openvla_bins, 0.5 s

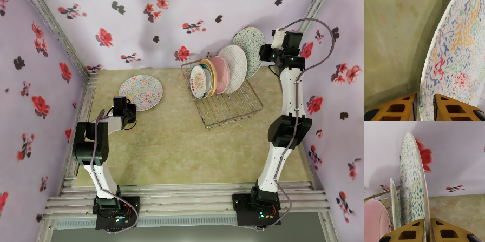R 370 -321 939, -16 -51 85, 98 2 19, 4. L -257 -59 1123, 12 -26 96, 8 -96 -27, 15. Camera 982, -2 -47 -88

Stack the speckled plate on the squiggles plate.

159 139 100 126 126 131 0 126 138 121 129 129 128 43
